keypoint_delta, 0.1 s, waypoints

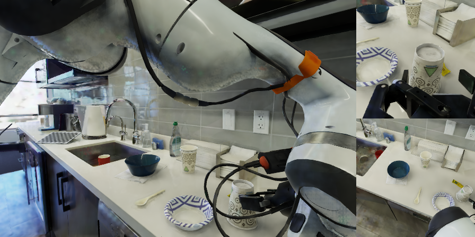R 206 255 447, -24 42 87, 96 -2 28, 83. Camera 359, 0 10 100, 100 0 0

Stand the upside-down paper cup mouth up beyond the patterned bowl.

R503504496500500498491504498
